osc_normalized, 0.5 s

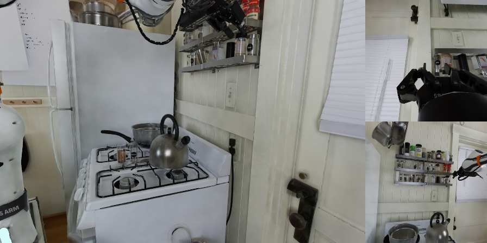R 662 -227 570, 78 -22 -58, 27 96 0, 61. Camera 67 -654 390, 63 75 -18, 77 -64 2

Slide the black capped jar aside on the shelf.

[0.228, -0.073, -0.182, 0.007, -0.001, 0.004, -0.17]
